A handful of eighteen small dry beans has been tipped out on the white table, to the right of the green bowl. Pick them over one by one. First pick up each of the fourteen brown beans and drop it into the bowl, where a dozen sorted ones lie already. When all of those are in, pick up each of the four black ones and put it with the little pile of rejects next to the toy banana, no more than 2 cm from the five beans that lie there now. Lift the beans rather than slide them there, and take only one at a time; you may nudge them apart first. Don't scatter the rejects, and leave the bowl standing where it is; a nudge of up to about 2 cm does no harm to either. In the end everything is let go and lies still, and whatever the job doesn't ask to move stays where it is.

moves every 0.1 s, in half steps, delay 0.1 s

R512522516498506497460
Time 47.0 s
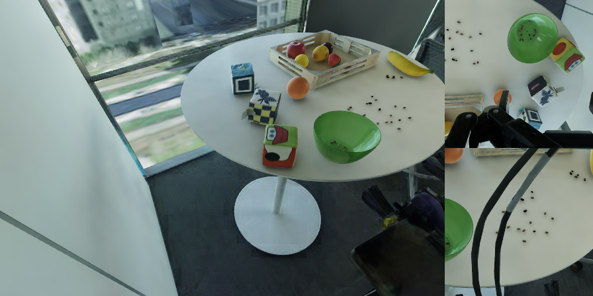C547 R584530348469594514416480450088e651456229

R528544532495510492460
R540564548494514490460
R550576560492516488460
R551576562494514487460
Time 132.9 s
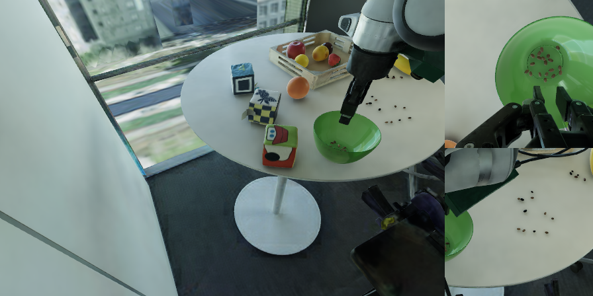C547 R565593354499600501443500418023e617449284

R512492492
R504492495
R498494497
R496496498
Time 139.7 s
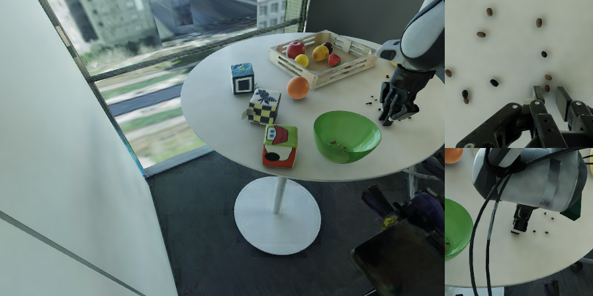C547 R607617375500600500498500400023e617460309

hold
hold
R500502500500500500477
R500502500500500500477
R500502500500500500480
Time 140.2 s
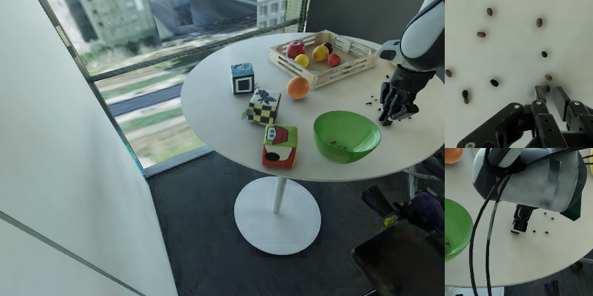C547 R606617375500600500498500400015e617460309

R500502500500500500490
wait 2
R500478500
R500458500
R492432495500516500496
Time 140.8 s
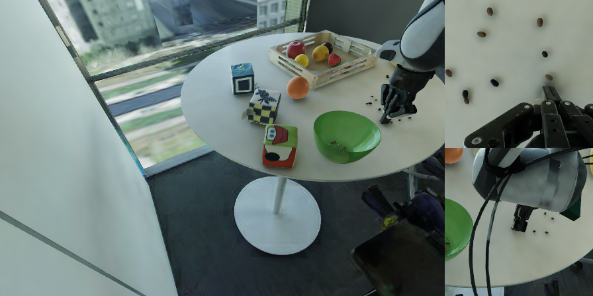C547 R606617375500600500498500400004e617460309

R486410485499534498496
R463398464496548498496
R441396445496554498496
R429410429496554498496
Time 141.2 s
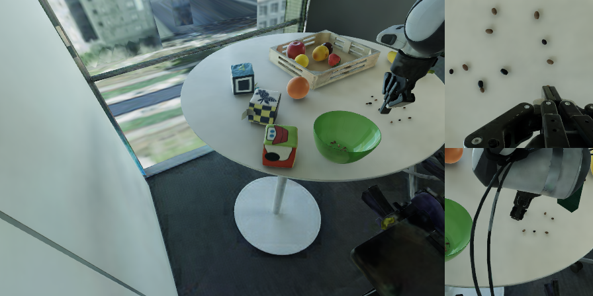C547 R603608377499600502483502401004e618456303

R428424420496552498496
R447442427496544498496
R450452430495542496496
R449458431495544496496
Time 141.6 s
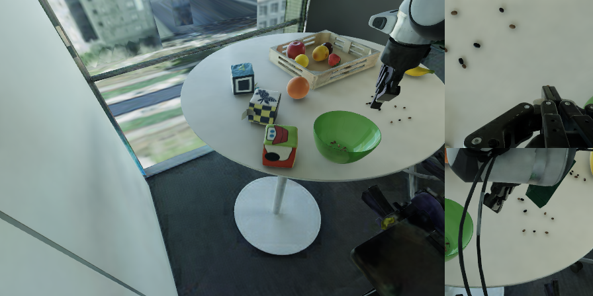C547 R590598371498600502461501408004e618451292

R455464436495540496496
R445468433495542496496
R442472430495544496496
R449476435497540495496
